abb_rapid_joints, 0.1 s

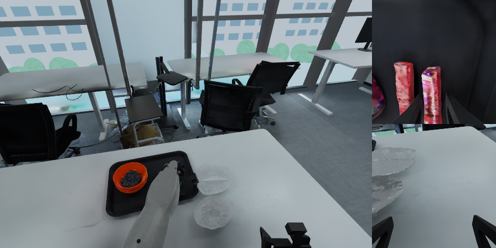R joints 31 -3 -2 126 -5 -27 0, 441 -235 139, 92 1 -38, 0 -100 -3, 89. L joints 23 3 -18 -72 -80 33 79, 669 110 18, 23 3 -97, -93 -29 -22, 25. Torso joints -242. Base. Camera 154 58 775, 81 0 -58, 0 -100 0
T_ROB_R: MoveAbsJ [31.4,-3.1,-1.7,125.7,-5.0,-26.9,-0.4], vmax, fine, tool0;
T_ROB_R: g_MoveTo 88.9;
T_ROB_L: MoveAbsJ [23.4,3.2,-18.2,-71.6,-79.5,33.4,79.0], vmax, fine, tool0;
T_ROB_L: g_MoveTo 25.5;
Set_torso [-242.2];
Set_base [0.0,0.0,0.0];

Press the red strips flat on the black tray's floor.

T_ROB_L: MoveAbsJ [23.5,3.3,-18.4,-70.4,-79.6,33.1,78.7], vmax, fine, tool0;
T_ROB_L: g_MoveTo 24.9;
